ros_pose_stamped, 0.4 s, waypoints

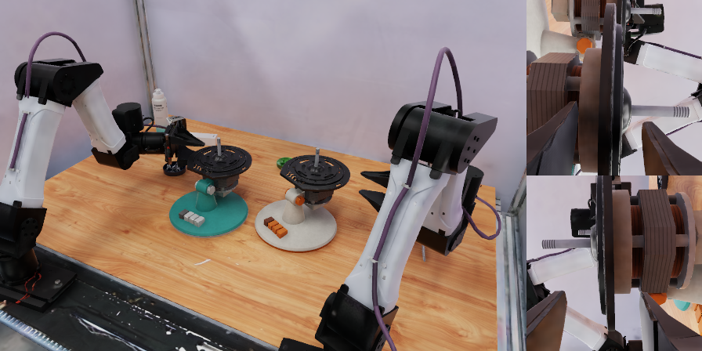R 376 -285 134, 60 80 -2, -2 -1 -100, 39. L 400 121 126, 35 -94 -1, 1 0 100, 35. Camera -369 -308 585, 81 28 -52, 33 -94 1
right_pose: {position: {x: 0.3759, y: -0.2854, z: 0.1337}, orientation: {x: -0.678, y: 0.230, z: -0.219, w: 0.663}}
right_gripper: {position: 0.0387}
left_pose: {position: {x: 0.4004, y: 0.1214, z: 0.1258}, orientation: {x: 0.698, y: 0.130, z: 0.121, w: 0.694}}
left_gripper: {position: 0.0348}

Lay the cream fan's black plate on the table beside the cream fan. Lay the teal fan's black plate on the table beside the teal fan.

right_pose: {position: {x: 0.3741, y: -0.2516, z: 0.1318}, orientation: {x: -0.673, y: 0.216, z: -0.207, w: 0.676}}
right_gripper: {position: 0.0381}
left_pose: {position: {x: 0.4004, y: 0.1214, z: 0.1261}, orientation: {x: 0.698, y: 0.130, z: 0.121, w: 0.694}}
left_gripper: {position: 0.0357}
